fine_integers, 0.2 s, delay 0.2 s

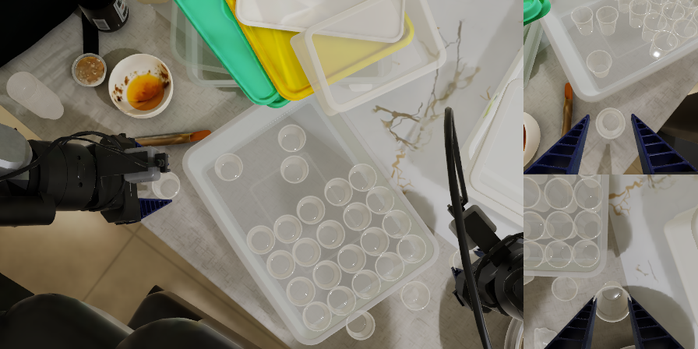R 356 -247 93, 9 26 -96, 93 -36 -1, 40. L 224 195 75, 40 -51 -76, -79 -61 -1, 55. Camera 196 5 965, 13 8 -99, 52 -85 0
35577,-24710,9286,-24370,-16765,-3354,4002,22450,19459,7454,24150,-11943,8964,5521

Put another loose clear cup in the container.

38786,-17650,11800,-22210,-19241,-3155,3626,22426,19619,3649,24216,-11921,8848,4636
